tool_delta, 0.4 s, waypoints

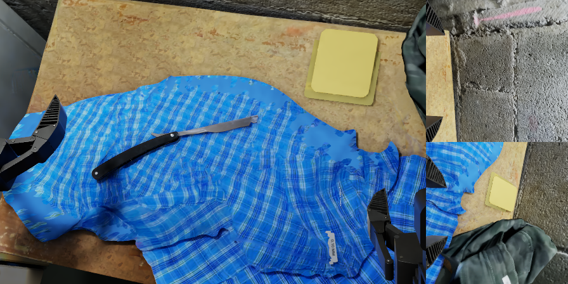R 106 719 118, -3 70 71, 100 -1 5, 62. L -356 658 270, 33 29 90, 94 0 -34, 94. Camera 848, -17 95 26, 98 18 0

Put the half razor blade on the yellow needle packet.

R424405528503481500465
